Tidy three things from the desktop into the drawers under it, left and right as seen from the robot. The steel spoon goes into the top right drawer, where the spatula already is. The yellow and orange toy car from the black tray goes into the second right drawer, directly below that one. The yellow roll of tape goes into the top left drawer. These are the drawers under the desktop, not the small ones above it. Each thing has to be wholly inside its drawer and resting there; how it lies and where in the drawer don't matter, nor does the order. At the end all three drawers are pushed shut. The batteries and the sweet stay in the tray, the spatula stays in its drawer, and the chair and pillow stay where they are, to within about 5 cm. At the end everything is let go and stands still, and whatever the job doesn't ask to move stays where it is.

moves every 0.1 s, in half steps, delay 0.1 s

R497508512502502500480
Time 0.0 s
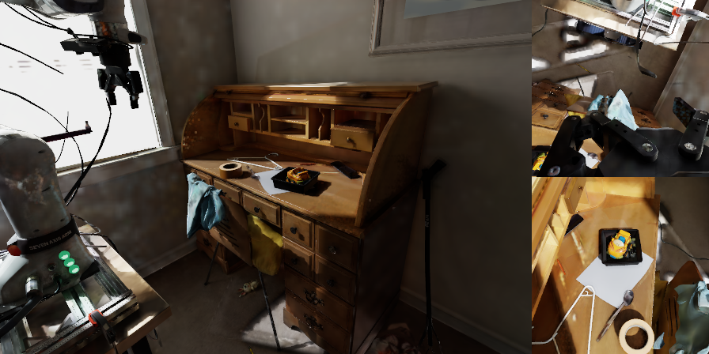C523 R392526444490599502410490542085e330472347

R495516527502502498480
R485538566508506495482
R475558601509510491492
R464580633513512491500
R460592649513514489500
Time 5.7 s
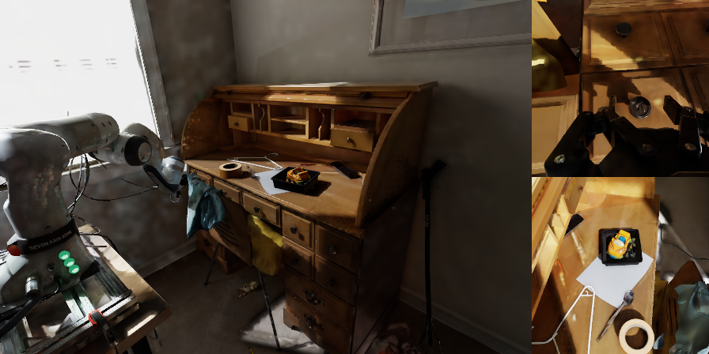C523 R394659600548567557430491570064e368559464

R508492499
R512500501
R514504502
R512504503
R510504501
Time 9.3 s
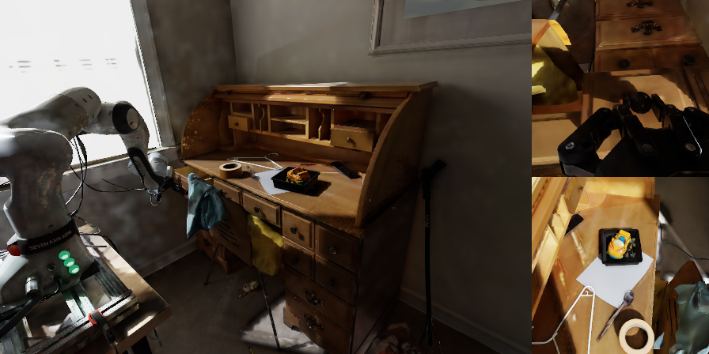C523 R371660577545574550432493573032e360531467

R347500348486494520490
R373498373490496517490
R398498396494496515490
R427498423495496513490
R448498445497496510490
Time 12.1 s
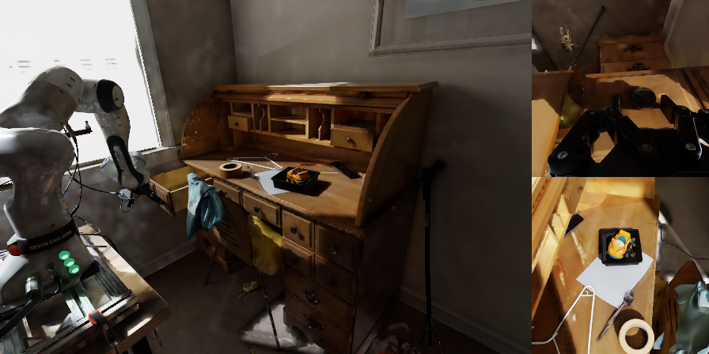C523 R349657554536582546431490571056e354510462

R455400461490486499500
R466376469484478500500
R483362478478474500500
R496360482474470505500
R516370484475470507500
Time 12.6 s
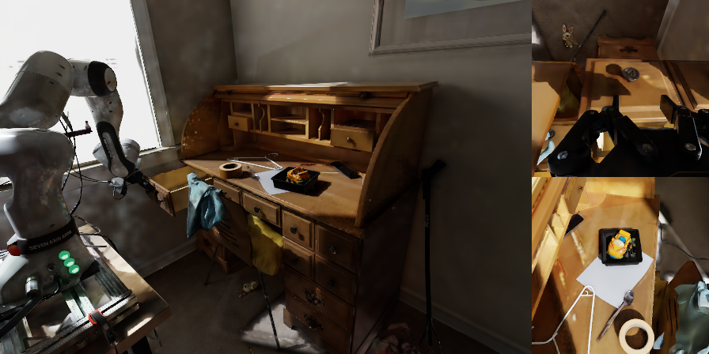C523 R346638553531585543424495565056e357498456

R531382485475470507500
R559398486477474507500
R579408489479476508500
R608424494483480508500
R627438500487484509500
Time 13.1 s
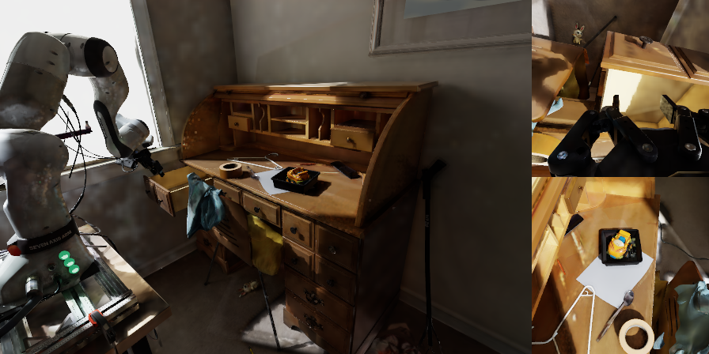C523 R365616554523591534416501554056e371485445

R639450505489488509500
R642456509489490509500
R640458515491490509500
R641456523491490509500
R644454529491490507500
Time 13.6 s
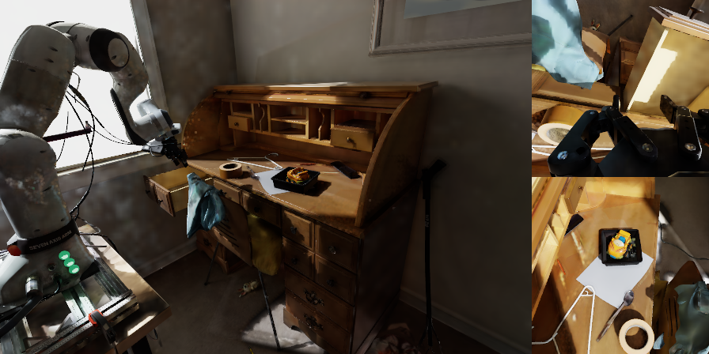C523 R398606553519594530414501551056e385483437

R644456533491492507500
R643462537489492509500
R643468541489492511500
R647482540491492511500
R651494538491492513500
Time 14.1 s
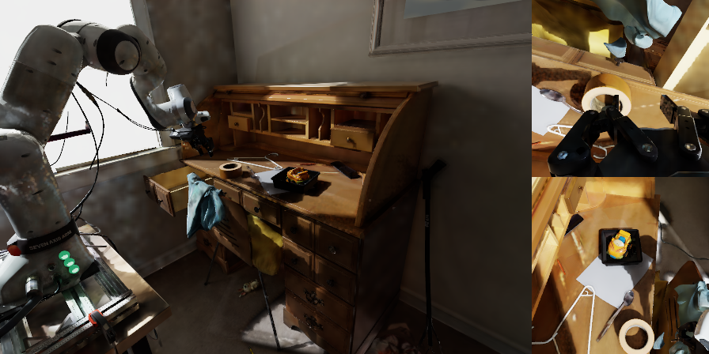C523 R428597554518595525413503549056e395486433

R640520525493492513500
R629540516495494513500
R588548515499494510500
R556548516499496510500
R520534522499496508500
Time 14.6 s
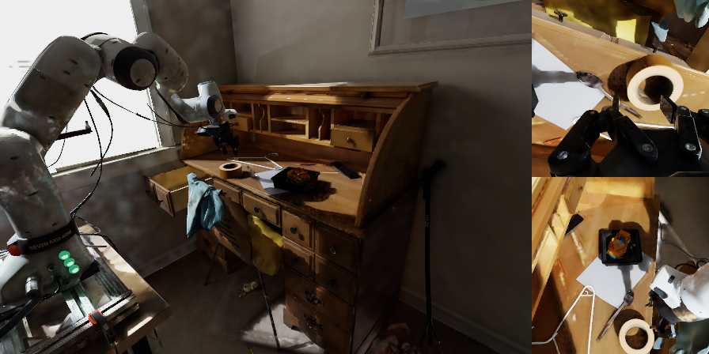C523 R454600551516596523412503548056e404494433

R497522528501496508500
R487512528499496506500
R483508526499496506500
R483508524499496506500
R483510524499496506500
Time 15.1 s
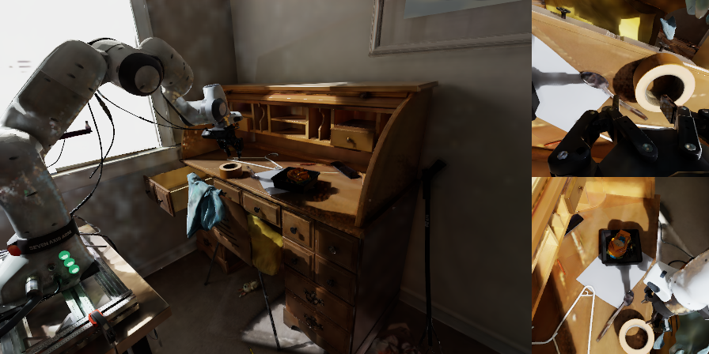C523 R455601552514596523412502548056e406497434

R486510522499496506500
R494508517
R501504508
R504502504
hold
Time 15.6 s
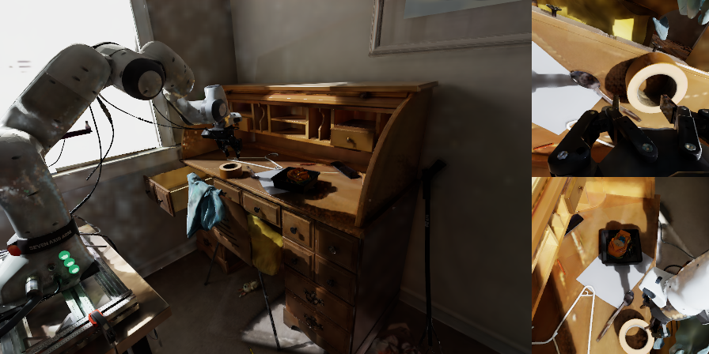C523 R454603555511597523411500546056e406499436

hold
R500498496
R498498496
R498498496
R498498496
R498498496
R498498496
R498498496
R502508500
R504520504
R510550517
R517578528
R522592538
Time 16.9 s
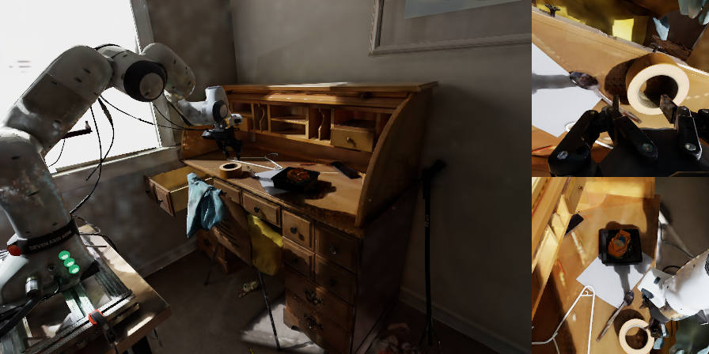C523 R454606555510597522411499546056e407502437

R527596543
R527586543504500496500
R526574539505500493500
R526558535505500493500
R526548533505500491500
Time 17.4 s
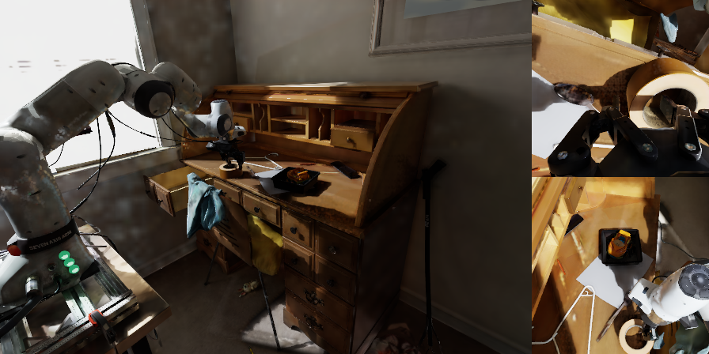C523 R455622559508598520412498547056e408513442

R523530530505500491500
R521518526505500491500
R518510520505498491500
R518508518505498491500
R518508514505498491500
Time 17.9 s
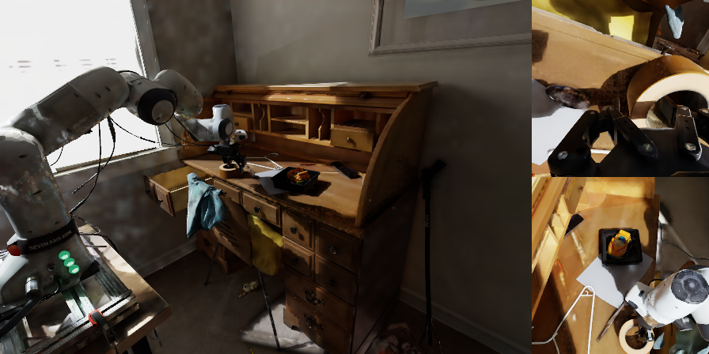C523 R456624561510597522412498547056e408518444

R515508512503500494500
R509508509
R505504506
hold
hold
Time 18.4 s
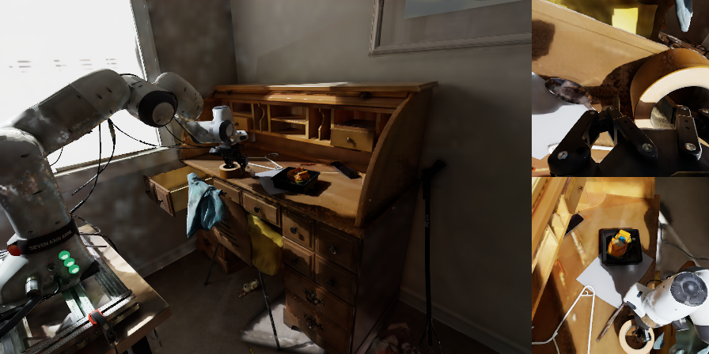C523 R458625562512597523411500546056e408519445

hold
hold
hold
hold
hold
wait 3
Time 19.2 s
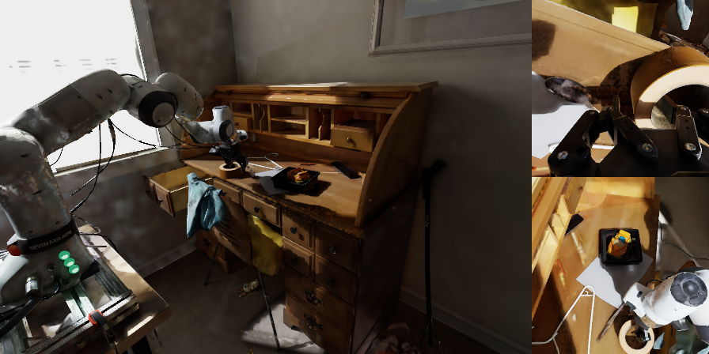C523 R458625562512597523412500547056e407519445

R500500496500500500460
R500500496500500500460
R500500496500500500460
R500500496500500500460
R498500496500498500466
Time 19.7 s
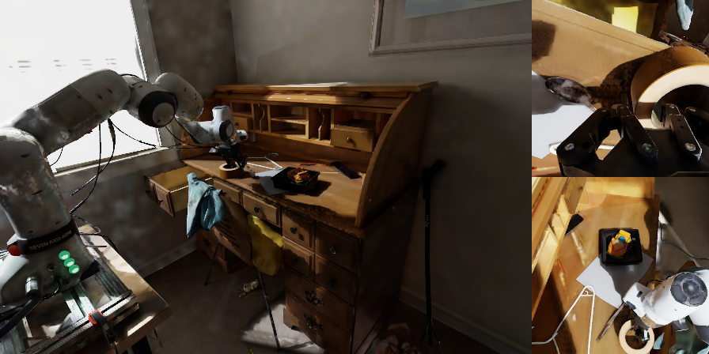C523 R458625562512597523412500547026e407519445

R498500496500498500475
R498500496500498500475
R498500496500498500475
hold
hold
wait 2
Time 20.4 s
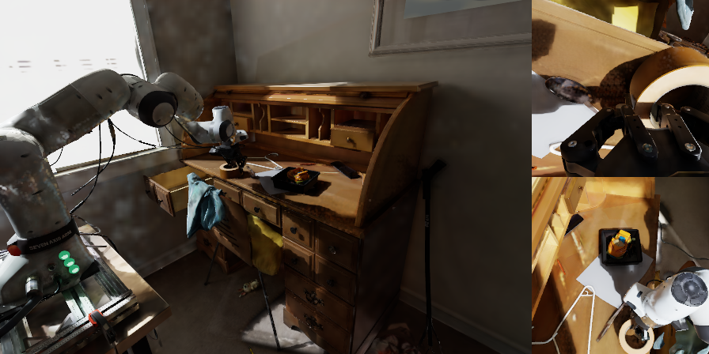C523 R458625562512596523412500547026e408519445

R498484496
R500468496
R494434499
R490400503
R461388512
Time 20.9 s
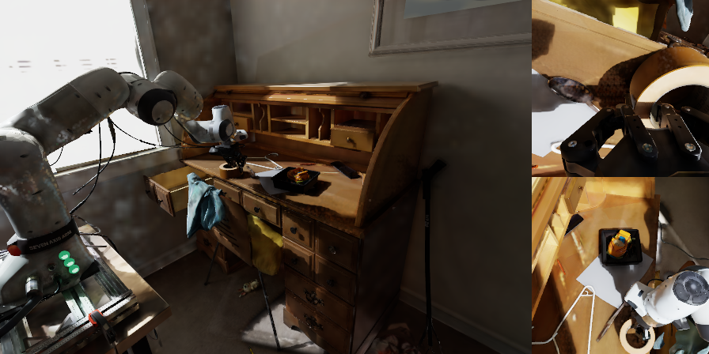C523 R458622562513596524411501546026e407516445

R433390517
R384418529496500504490
R347446537496500504490
R320468546496500504490
R310478551496500504490
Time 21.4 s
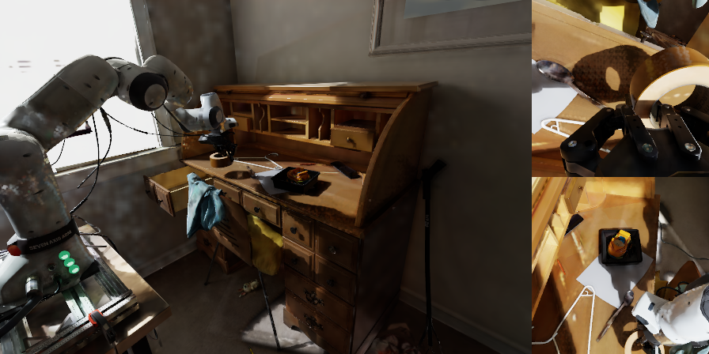C523 R439610568512596524410501543026e400507445

R317478552498500502490
R327474553
R333472554500500498490
R335472556
R335474558500500496490
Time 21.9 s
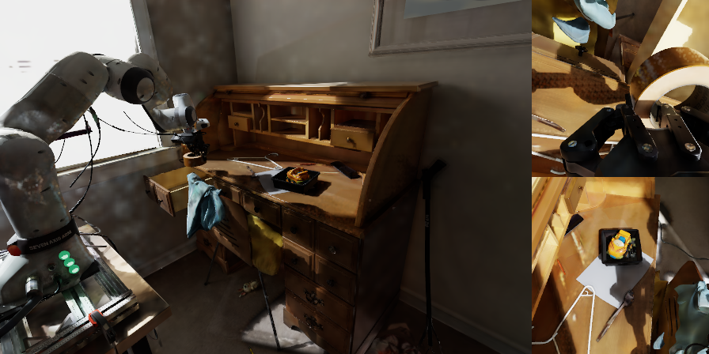C523 R399610578509597524408498539026e386504453

R338476560
R352494560500500496490
R368514563
R402560559
R430600558
